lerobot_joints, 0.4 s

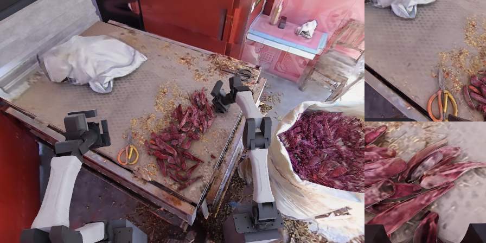R joints -1 153 139 -50 -33 -52, 590 -260 14, 39 54 -74, 85 -53 5, 34. L joints 0 73 71 -41 1 -1, 337 306 215, 72 -1 -69, 0 -100 2, 73. Camera -127 -5 971, 57 -4 -82, -10 -99 -3
{"right_j1.pos": -1.4, "right_j2.pos": 153.0, "right_j3.pos": 139.4, "right_j4.pos": -49.9, "right_j5.pos": -33.4, "right_j6.pos": -52.3, "right_grip.pos": 46, "left_j1.pos": -0.2, "left_j2.pos": 73.2, "left_j3.pos": 70.5, "left_j4.pos": -41.1, "left_j5.pos": 0.6, "left_j6.pos": -1.1, "left_grip.pos": 98}

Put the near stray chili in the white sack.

{"right_j1.pos": -1.4, "right_j2.pos": 149.3, "right_j3.pos": 139.1, "right_j4.pos": -50.8, "right_j5.pos": -33.4, "right_j6.pos": -52.3, "right_grip.pos": 44, "left_j1.pos": -0.2, "left_j2.pos": 73.2, "left_j3.pos": 70.5, "left_j4.pos": -41.1, "left_j5.pos": 0.6, "left_j6.pos": -1.1, "left_grip.pos": 98}
